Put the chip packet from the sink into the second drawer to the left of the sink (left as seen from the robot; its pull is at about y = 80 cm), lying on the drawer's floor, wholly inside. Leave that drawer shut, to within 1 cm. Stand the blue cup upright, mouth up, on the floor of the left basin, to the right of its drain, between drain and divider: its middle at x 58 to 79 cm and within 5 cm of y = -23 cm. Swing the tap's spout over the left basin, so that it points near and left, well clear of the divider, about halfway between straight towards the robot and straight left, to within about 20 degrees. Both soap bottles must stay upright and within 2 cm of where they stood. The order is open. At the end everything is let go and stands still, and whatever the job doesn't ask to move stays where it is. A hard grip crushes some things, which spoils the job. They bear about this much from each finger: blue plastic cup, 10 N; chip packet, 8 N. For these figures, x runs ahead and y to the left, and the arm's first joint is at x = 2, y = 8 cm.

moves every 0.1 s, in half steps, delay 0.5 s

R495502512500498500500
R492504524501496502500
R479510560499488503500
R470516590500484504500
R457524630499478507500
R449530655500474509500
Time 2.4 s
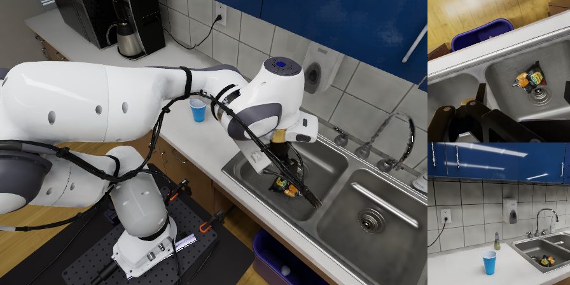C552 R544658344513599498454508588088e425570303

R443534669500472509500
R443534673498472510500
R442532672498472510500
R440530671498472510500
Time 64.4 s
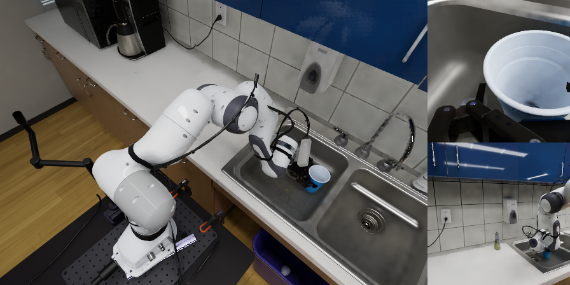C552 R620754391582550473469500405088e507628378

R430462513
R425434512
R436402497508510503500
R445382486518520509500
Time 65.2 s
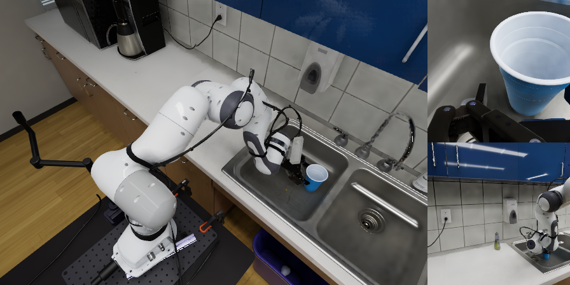C552 R612754397582551475470501404088e504625380

R458330441562548542500
R460338444564546541500
R472354442564544541500
R486370442563544539500
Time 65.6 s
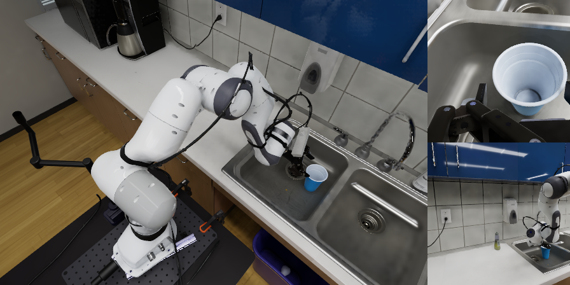C552 R610737396575561475457516411088e501609374

R509388439563542539500
R529402438563542539500
R554418434563540539500
R578430437561540540500
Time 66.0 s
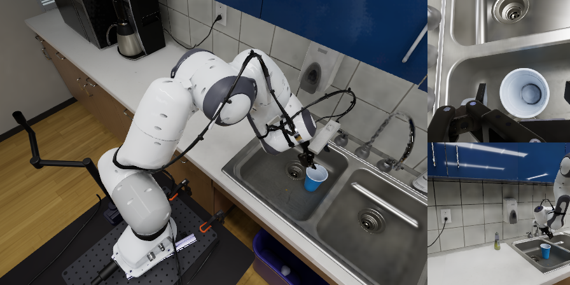C552 R611712389557580482432534435088e499589354

R598438445564540541500
R614446455567538542500
R626454464570538540500
R636458470572536539500
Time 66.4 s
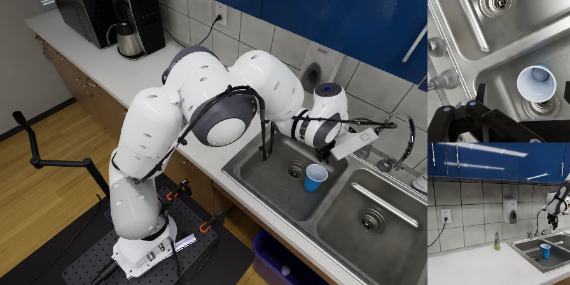C552 R617693379540591501414538467088e498581337

R627466480568532535500
R616470490563528530500
R588482509550520523500
R564488523540512520500
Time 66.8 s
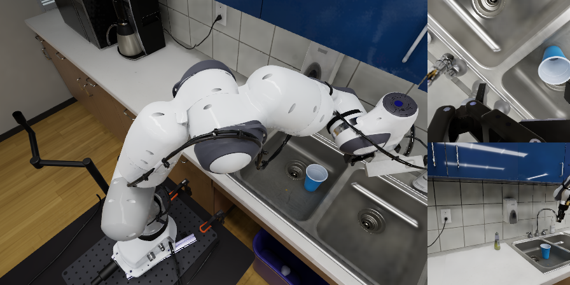C552 R632680365528594521404528502088e504585326

R534496536527504513500
R514498545519498510500
R500500547514496509500
R490502546511494508500
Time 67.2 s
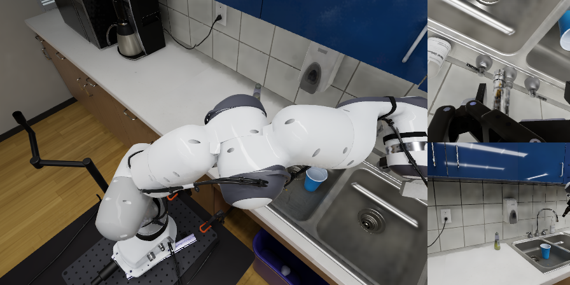C552 R650673355522588543404511527088e516599318

R487502545508494507500
R484504542506492508500
R487506536505494506500
R493506522
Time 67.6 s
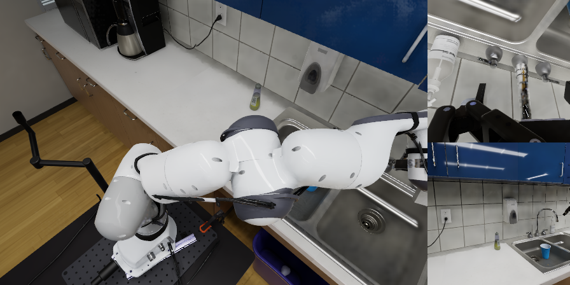C552 R657672353522583551406504534088e523610315

R497506506
R497504495
R498500492
R499498494
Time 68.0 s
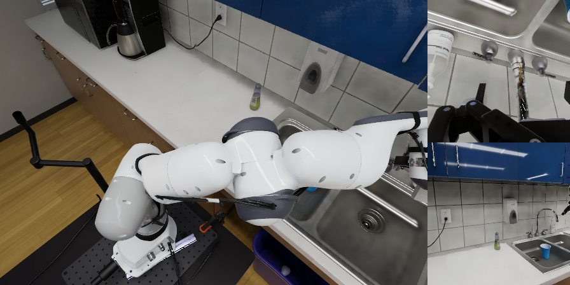C552 R657671357519582554405501532088e524612316

hold
hold
hold
hold
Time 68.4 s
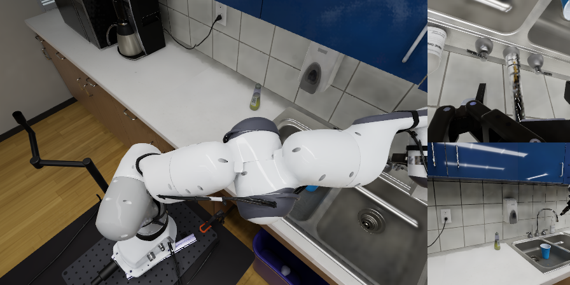C552 R656672359517582555405499532088e524613317

R499510507
R503522514
R508548532
R514572545
R520586553
R528590555
R511568548497510495500
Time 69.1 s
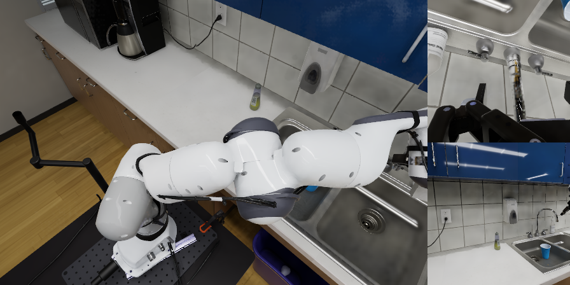C552 R656672359517582555405499532088e525613317

R493546542497518495500
R456522541497530495500
R417506540499538498500
R383494544496544502500
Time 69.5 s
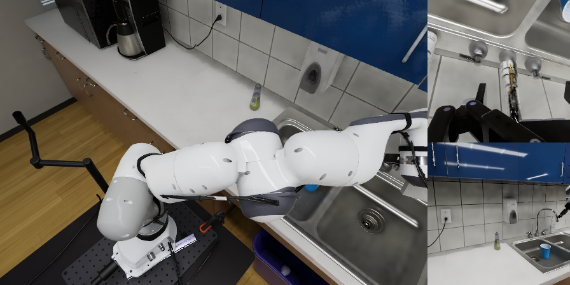C552 R656681365515582555405497530088e526616320

R357490547496546505500
R342504555493550508500
R337516564493554508500
R352516574492556506500
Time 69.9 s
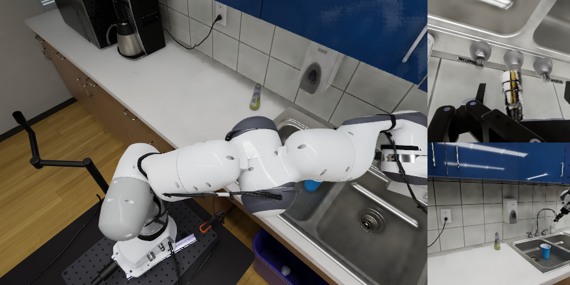C552 R657689373522581555407500538088e525615323

R369508581493558504500
R391500586494558501500
R407496591496558500500
R428494596495558498500
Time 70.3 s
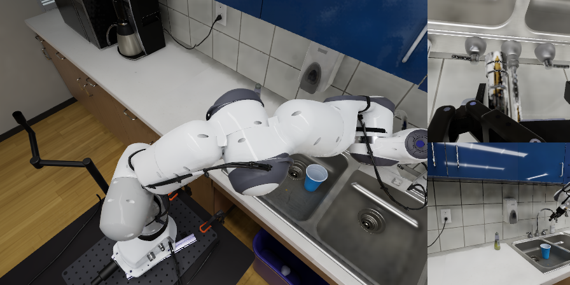C552 R647687383534580549419499558088e516598327

R443492599496558497500
R463492602497556495500
R478496606499554494500
R490506586497544495500
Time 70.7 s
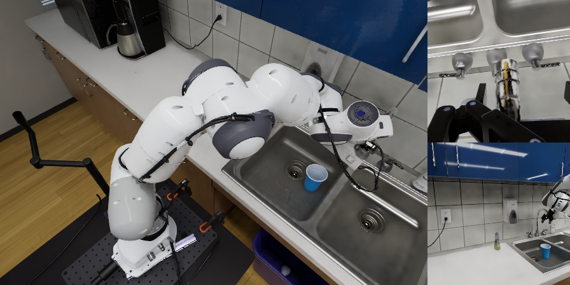C552 R632689397544582536439498579088e505589340

R504514568496532497500
R510516537495520498500
R514518513495510498500
R508508494495504498500
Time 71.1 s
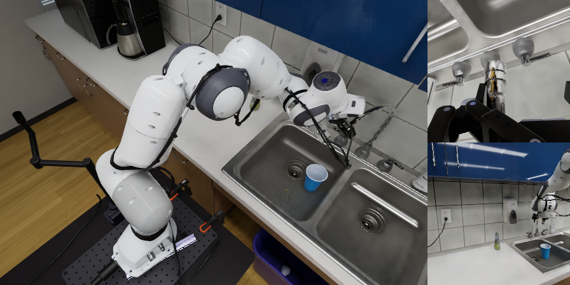C552 R624687413552583521465498594088e495588359

R499498485
R476476474
R454460468
R421448464
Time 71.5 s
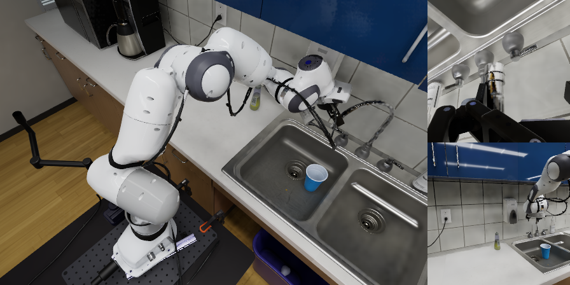C552 R622686423556582513481497598088e488592371

R395444462498496505500
R394456469499496507500
R400472477499496507500
R425492485499496507500
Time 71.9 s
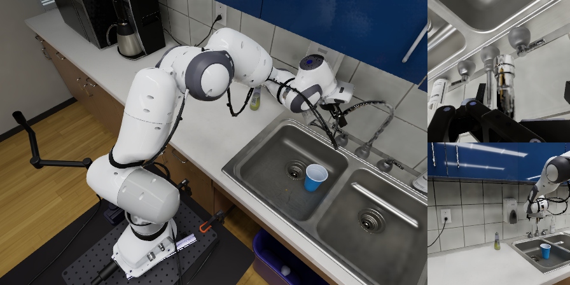C552 R624684421558581510483499599088e487592372

R444506491499496507500
R461512493498496505500
R469512496498496505500
R472510499499494503500
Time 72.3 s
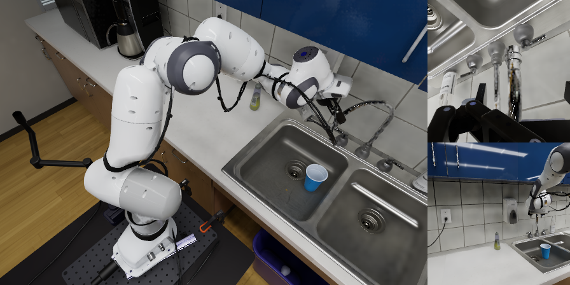C552 R617675416559580509484500599088e480585368

R474506502499494503500
R477504503
R483500506
R489500506
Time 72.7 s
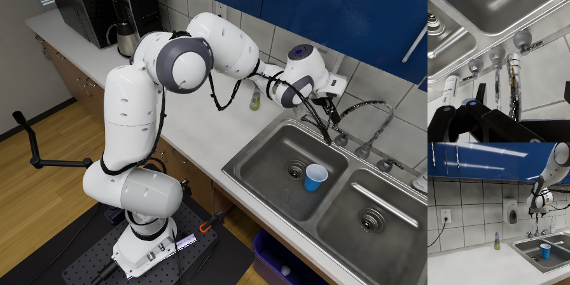C552 R612673415558581509484500599088e476581365

hold
hold
R508500498
R509500500
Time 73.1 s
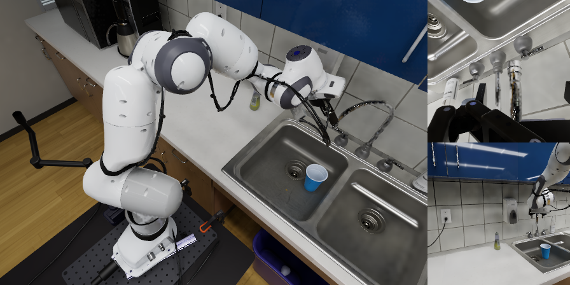C552 R609674414556582509483501599088e476580364

R509500500
R507502501
R505502502
R505502502
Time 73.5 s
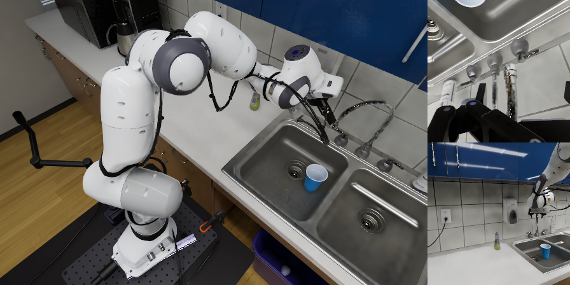C552 R608674415556582511482500598088e475579362

R504502500
R504502500
R504502500
R504502500
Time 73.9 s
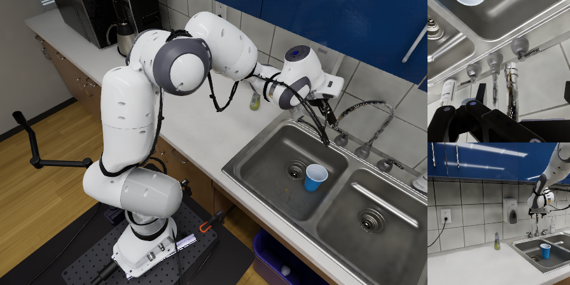C552 R608674414556582511482499598088e476579362

R504502500
R504502500
R504500500
R504500503
R504498503
R503498501
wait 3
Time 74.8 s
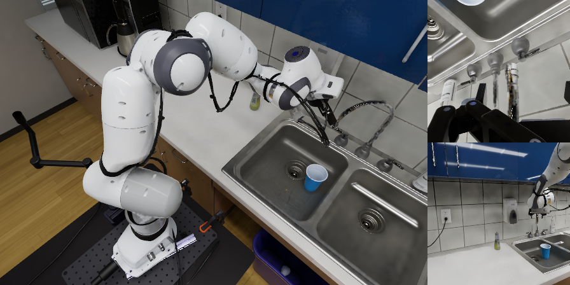C552 R608675414556582511482500598088e476579363

hold
hold
hold
hold
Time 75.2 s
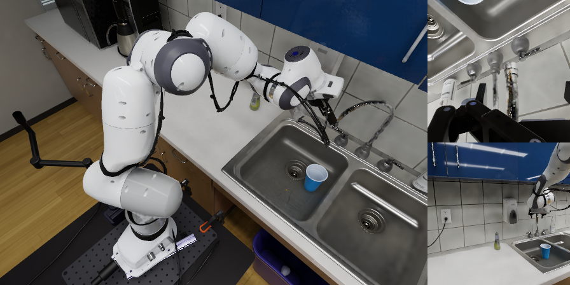C552 R609675415556582511482500598088e476579363

hold
hold
hold
hold
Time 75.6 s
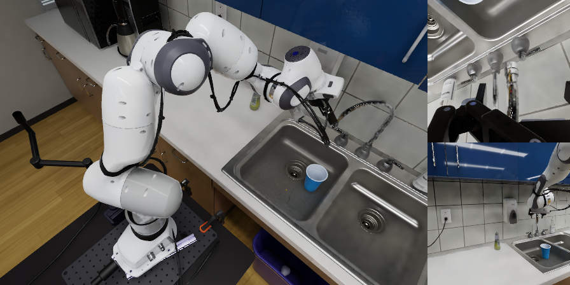C552 R609674415556582511482500598088e476579363

hold
hold
hold
hold
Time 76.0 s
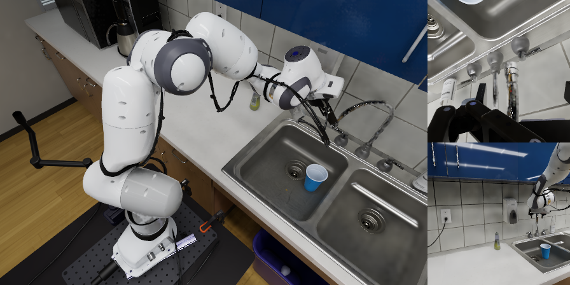C552 R609674415556582511482500598088e476579363

done
